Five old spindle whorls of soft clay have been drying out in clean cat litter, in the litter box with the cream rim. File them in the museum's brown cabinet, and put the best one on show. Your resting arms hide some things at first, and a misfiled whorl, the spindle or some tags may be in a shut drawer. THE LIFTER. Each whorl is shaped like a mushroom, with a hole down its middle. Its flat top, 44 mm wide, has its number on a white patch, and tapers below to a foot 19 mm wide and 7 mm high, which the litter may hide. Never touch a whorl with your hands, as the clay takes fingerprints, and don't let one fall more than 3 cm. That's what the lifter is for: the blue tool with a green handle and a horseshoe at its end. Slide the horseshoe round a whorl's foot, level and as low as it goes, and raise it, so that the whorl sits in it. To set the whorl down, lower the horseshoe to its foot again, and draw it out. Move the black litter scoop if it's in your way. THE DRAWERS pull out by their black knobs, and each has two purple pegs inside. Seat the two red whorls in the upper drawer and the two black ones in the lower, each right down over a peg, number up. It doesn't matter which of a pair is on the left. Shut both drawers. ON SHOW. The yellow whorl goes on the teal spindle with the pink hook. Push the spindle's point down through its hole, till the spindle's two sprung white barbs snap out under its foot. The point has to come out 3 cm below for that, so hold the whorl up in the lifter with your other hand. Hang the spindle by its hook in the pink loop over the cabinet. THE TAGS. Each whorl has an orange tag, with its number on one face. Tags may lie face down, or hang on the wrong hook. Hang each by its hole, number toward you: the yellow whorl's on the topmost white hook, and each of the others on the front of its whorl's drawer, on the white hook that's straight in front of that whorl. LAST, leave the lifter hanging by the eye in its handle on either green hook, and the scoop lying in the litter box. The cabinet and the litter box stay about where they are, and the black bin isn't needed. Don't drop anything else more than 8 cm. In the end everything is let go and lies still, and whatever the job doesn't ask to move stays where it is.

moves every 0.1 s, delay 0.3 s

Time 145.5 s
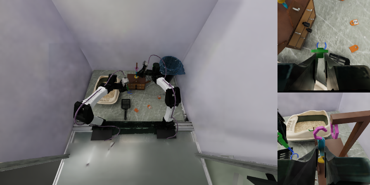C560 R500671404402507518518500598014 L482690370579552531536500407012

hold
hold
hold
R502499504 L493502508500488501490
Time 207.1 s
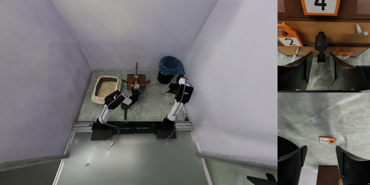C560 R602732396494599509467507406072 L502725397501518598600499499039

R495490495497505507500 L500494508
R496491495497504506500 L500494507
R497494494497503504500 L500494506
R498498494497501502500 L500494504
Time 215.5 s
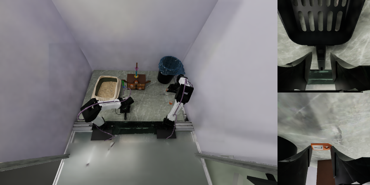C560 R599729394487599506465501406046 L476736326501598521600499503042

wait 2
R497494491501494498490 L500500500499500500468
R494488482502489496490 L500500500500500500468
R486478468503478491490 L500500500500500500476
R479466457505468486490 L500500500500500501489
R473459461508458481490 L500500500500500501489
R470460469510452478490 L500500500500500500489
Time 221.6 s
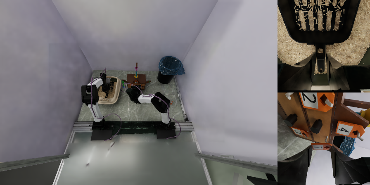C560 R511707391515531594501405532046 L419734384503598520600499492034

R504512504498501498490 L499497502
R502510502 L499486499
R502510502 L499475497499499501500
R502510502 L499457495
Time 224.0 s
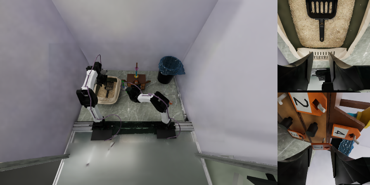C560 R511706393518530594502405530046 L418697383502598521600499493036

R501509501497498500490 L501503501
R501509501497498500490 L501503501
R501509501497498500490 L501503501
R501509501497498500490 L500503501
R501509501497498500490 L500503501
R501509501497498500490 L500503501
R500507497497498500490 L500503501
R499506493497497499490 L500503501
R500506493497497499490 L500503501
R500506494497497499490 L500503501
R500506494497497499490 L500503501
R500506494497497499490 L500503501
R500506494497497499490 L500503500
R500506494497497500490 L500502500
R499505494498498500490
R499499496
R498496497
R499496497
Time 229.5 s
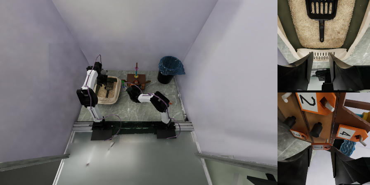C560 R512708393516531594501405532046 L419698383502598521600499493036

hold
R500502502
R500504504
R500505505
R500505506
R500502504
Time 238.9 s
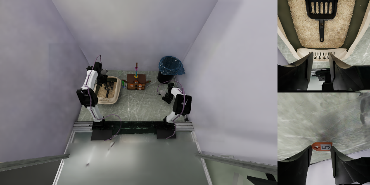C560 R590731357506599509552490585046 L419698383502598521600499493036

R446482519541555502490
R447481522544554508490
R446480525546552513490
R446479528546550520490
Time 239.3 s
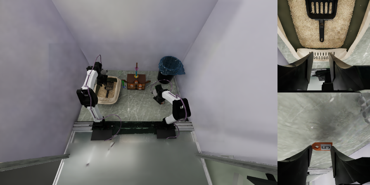C560 R569731356518595526577470556046 L419698383502598521600499493036

R446478531547548525490
R446477533546545530490
R445476535545543534490
R446476536543540538490
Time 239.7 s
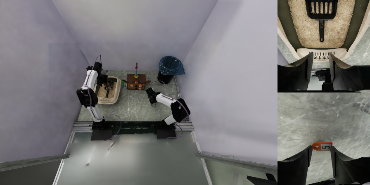C560 R550729359520584550594470513046 L419698383502598521600499493036

R446476537541538541490
R447475537540535544490
R446472537539533547490
R447470537537531550490
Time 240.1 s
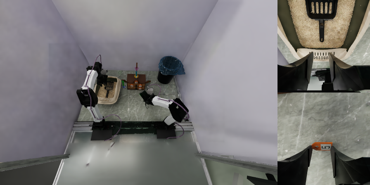C560 R533727364515570570597501477046 L419698383502598521600499493036

R447467537535529553490
R449466537532526556490
R451465536530524557490
R452467534527522557490
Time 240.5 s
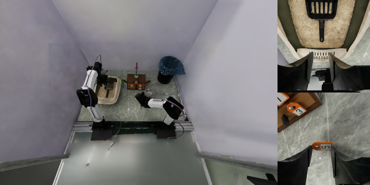C560 R514726371508552585577551461046 L419698383502598521600499493036

R453467532525520557490
R456468535523518554490
R457465540521517552490
R470464541518514541490
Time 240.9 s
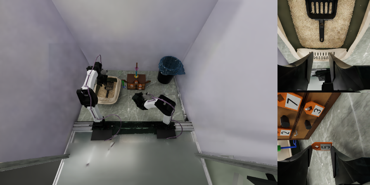C560 R501728377501540592541583463046 L419698383502598521600499493036

R483467538514511529490
R494471532511509519490
R499476531509508513490
R500478525507506510490
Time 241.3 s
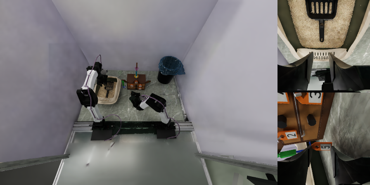C560 R492728383497531595513594469046 L419698383502598521600499493036

R499480518506505509490
R498479514506504508490
R497479513506504507490
R497480512505504507490
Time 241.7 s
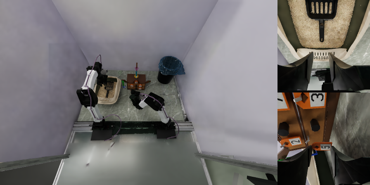C560 R492727388499529596507596472046 L419698383502598521600499493036

R498481512505504506490
R499482511504504506490
R502487508503504504490
R503493504502503502490
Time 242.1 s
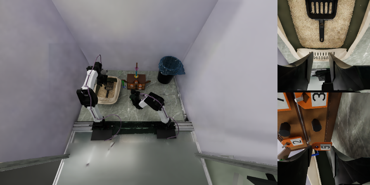C560 R491725389498527596504596473046 L419698383502598521600499493036

R503496501
R502497500
R501498500
hold
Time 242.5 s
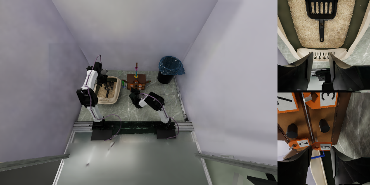C560 R491722391500524597500597476046 L419698383502598521600499493036

hold
hold
hold
R499499501
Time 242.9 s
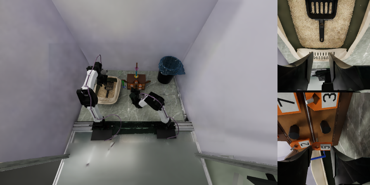C560 R492722392501524597500597476046 L419698383502598521600499493036

R499499503
R499500505
R499501507
R499502506
R499504503
R499506501
R499506501
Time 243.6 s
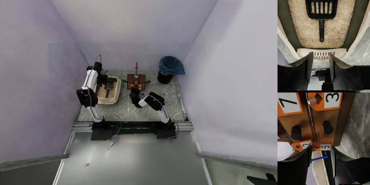C560 R491721393501523597498597477046 L419698383502598521600499493036

R499506501
R499506501
R499506501
R499505501
R499504500
R498501500
R498500499
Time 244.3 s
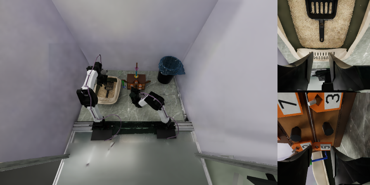C560 R492722393502523597499597477046 L419698383502598521600499493036

hold
hold
hold
hold
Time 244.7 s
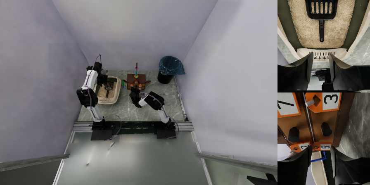C560 R491722393501524597499597476046 L419698383502598521600499493036

R499502501
R499504503
R499506505
R500507506
R501505504
R500502502
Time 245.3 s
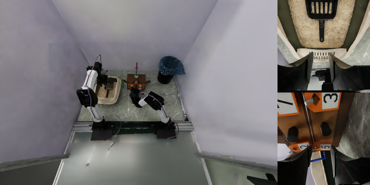C560 R491723394500524597499597476046 L419698383502598521600499493036

R500500501
hold
R500500501500499501514
R500500501500499500507
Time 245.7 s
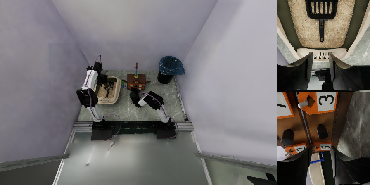C560 R491724395501524597500597476046 L419698383502598521600499493036

R500500501500499500505
hold
R500500496501501499500
R498499492501503499500
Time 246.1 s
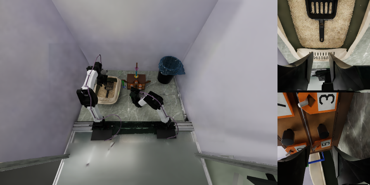C560 R491724395500524597500597476053 L419698383502598521600499493036

R499496489502504498500
R500495487502505498500
R500491483502504498505
R501487481501503499505
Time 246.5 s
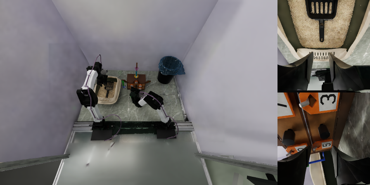C560 R491724395500523597500597477053 L419698383502598521600499493036

R504483473500503498500
R506478464500503497500
R506475456500502493500
R506476453500501490500
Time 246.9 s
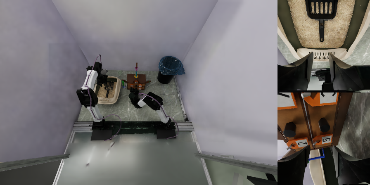C560 R489723391501522597501597478057 L419698383502598521600499493036

R509484460500502488500
R513492469499503488500
R514498481499504489500
R515502488499504491500
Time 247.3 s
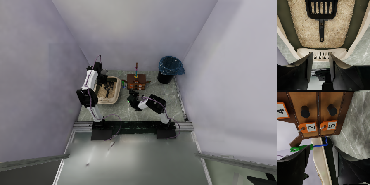C560 R487715379499521598506598479057 L419698383502598521600499493036

R513501492500503493500
R512499493500503495500
R511498493500503496500
R511497493500503496500
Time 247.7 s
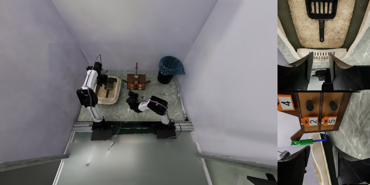C560 R488715376501522598511597478057 L419698383502598521600499493036

R509497494500502497500
R505497496
R502499498
hold
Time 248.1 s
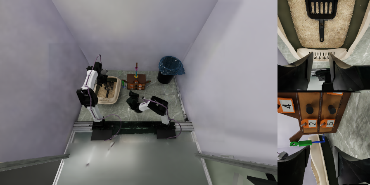C560 R491715375504522598514596478057 L419698383502598521600499493036

hold
hold
hold
hold
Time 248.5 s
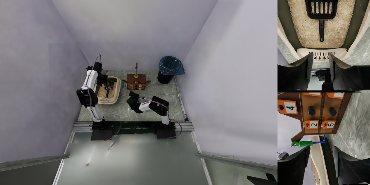C560 R491714374504522598515596478057 L419698383502598521600499493036

hold
hold
hold
hold
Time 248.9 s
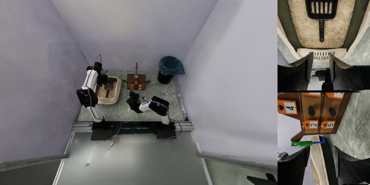C560 R491715374504522598515596478057 L419698383502598521600499493036

hold
hold
hold
hold
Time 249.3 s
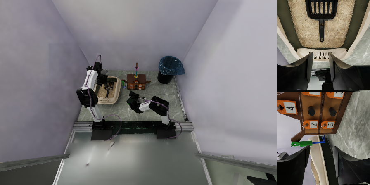C560 R491715374504522598515596478057 L419698383502598521600499493036

hold
hold
hold
hold
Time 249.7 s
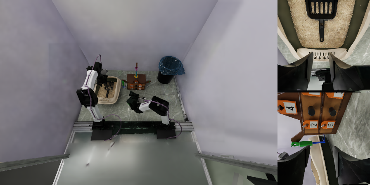C560 R491714374504522598515596478057 L419698383502598521600499493036

done
